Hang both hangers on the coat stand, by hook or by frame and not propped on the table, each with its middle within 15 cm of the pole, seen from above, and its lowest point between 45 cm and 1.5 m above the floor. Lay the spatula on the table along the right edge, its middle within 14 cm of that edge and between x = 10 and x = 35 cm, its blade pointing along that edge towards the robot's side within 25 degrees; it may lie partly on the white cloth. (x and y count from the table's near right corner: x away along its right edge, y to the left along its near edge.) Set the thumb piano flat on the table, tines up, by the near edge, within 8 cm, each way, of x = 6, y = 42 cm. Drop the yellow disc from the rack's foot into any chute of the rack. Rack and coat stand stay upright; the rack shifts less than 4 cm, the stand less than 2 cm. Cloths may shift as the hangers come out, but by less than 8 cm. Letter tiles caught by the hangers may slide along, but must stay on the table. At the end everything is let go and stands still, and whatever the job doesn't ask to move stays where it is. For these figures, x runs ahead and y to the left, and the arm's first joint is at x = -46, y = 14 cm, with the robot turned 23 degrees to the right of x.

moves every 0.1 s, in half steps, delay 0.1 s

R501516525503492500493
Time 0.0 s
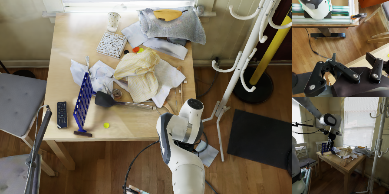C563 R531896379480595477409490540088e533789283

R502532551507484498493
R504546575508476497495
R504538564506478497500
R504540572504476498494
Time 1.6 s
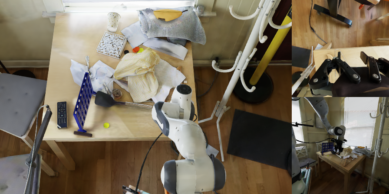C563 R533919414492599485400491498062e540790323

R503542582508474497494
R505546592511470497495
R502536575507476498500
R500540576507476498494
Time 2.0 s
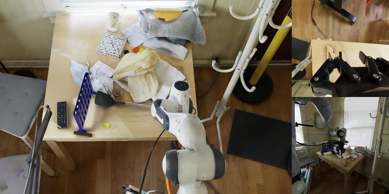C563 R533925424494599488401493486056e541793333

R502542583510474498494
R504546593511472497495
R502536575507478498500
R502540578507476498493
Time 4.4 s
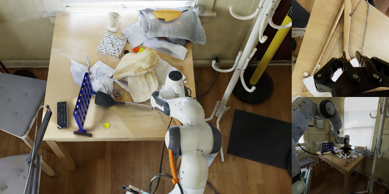C563 R534945457499600499413499451036e545812360

R505500507
R502500504
hold
hold
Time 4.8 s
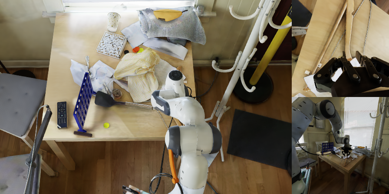C563 R535944458500600500413500450036e545812360

hold
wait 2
R508524491
R515544484
R518556478500502500500
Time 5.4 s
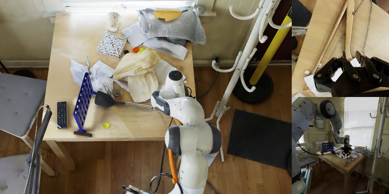C563 R535946458500600500413500450036e545813361

R515552478
R508544483
R502534486
R500528489
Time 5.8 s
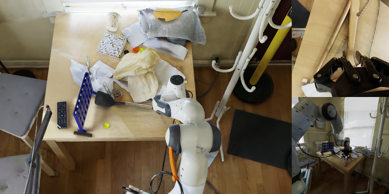C563 R537954456500600500413500451036e546816364

R498520490
R500512492
R500504492
R501500493
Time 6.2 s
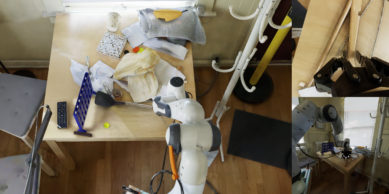C563 R537957456500600500413500451036e546817365

R500500494
R498500493500502500464
R500500492500502500464
R500498494500502500466
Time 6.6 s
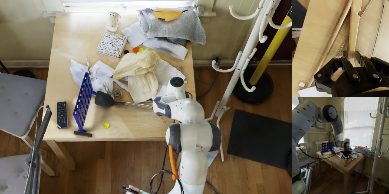C563 R537957456500600500413500451024e546817365

R500498494500502500476
R501496496500502500481
R501496496500502500481
R501496496500502500481
R501496496
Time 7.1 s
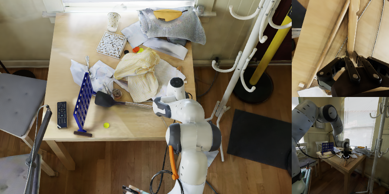C563 R537957456500600500413500451019e546817365

R500496497
hold
hold
R501482501
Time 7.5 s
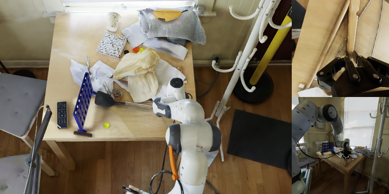C563 R537957455500600500413500451019e546817364

R500470503
R501470501
R500478500
R500486497
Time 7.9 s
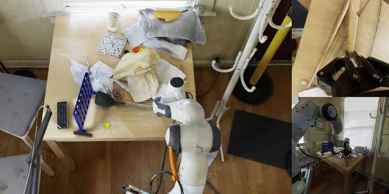C563 R537954456500600502413501451019e546816363

R498492496
R498494496
R498494496
R499494499
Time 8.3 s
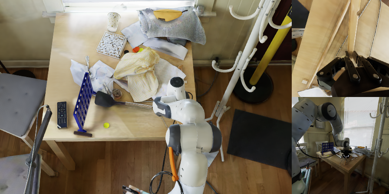C563 R538954455500600501413501451019e546815363

R497496500
R496498502
R496500502
R496500504
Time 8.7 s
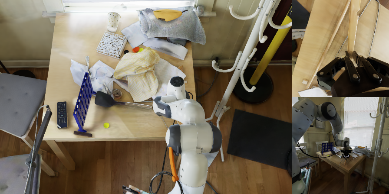C563 R538953455501600500413501451019e546815362

R496500504
R496500504
R497500506
R499502504
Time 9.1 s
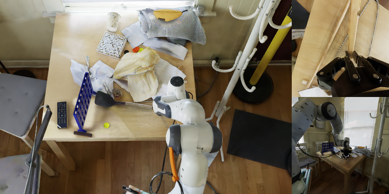C563 R537953455500600500412500452019e546815362

R499502504
hold
R499504501
R499504501
R524502492
R546500483
R567498475503500500490
R578496466
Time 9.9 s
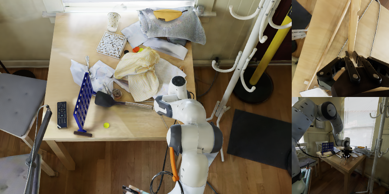C563 R542953455500600500412500452019e548814362

R580492454
R577486449504500501490
R570482436506504503490
R566480425506506503490
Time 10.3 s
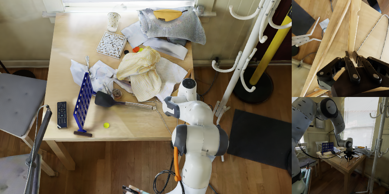C563 R554953449499600499411499454019e552812359

R547480432507506501490
R539474425509508502490
R536468419509512505490
R528470428507510504490
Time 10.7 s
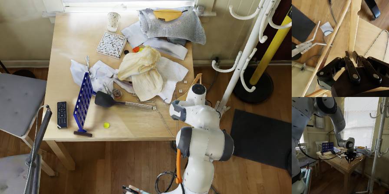C563 R562951441497600500409497459019e555808353

R514446429513516509490
R497422429519522512490
R479396426525530517490
R471376419528534517490
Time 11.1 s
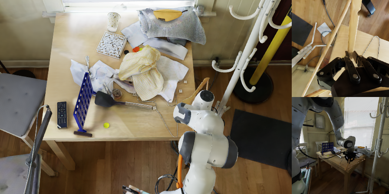C563 R562944434488599507405491470019e554801343

R473368420529536516490
R477366422529536516490
R490368437529538513490
R499370448529538513490
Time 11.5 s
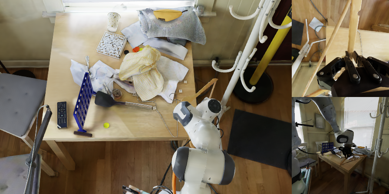C563 R556924428478594524403480488019e546791325

R511372467527538514490
R518372484528536517490
R533372506529536519490
R543372524531536520490
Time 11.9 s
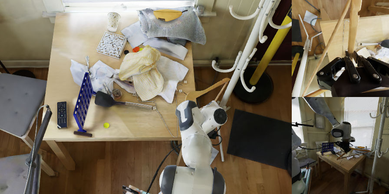C563 R557905428475587542404471503019e537787310

R551374539531538520490
R552374553531536523490
R551372563531536523490
R551372569531538526490
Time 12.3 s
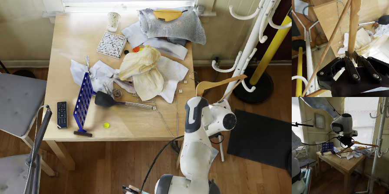C563 R564886436476576561410459515019e534787303

R552374570531538526490
R554374571531540526490
R560376571529542524490
R562378571529544524490
